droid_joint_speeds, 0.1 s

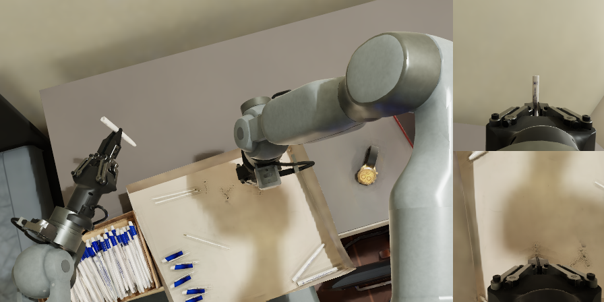R joints 34 69 -126 90 -8 16 -27, 380 -174 9, -9 0 -100, 7 100 -1, 3. L joints 68 -70 -22 -95 -40 13 28, 519 73 222, 76 -65 -4, -54 -67 50, 9. Camera 152 -24 1248, 25 -8 -96, -32 -95 0

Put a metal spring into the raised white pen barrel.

[0.33, -0.11, 0.00, 0.36, 0.02, -0.08, -0.04, 1.00, 0.00, 0.00, 0.00, 0.00, 0.00, 0.00, 0.00, 1.00]
